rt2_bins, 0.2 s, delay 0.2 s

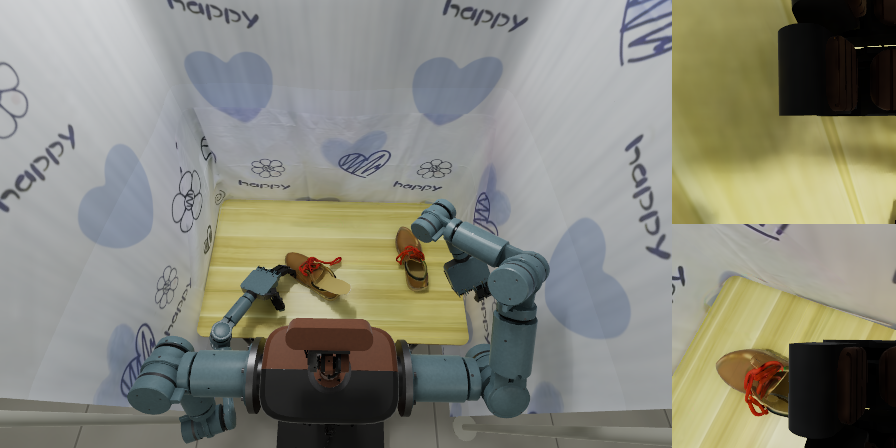R 341 -420 340, 79 -3 -61, 61 5 79, 145, tips -79 -43 124, -125 -204 91, -101 -217 86, -14 -82 62, 6 -92 53. L 322 193 49, -33 -21 -92, 94 -7 -32, 130, tips -81 47 121, -106 188 105, -84 206 97, -12 82 61, 8 92 53. Camera -93 -13 1360, 48 0 -88, 2 -100 1

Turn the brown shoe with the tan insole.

0 128 128 128 128 128 128 1 128 128 128 128 128 128 128 128 128 128 128 128 128 128 128 127 129 127 130 129 127 4 128 128 128 126 131 126 128 128 128 128 128 128 128 128 128
